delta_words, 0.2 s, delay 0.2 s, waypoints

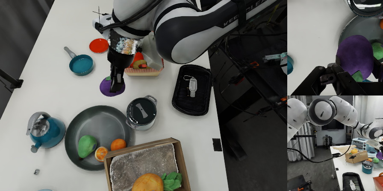R -101 480 288, -31 94 -15, 12 -12 -99, 51. Camera 677, 0 89 45, 100 0 0

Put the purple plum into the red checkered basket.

R right 37 up 8 away 57 tipaway 1 cw 4 tipright 2 close 40
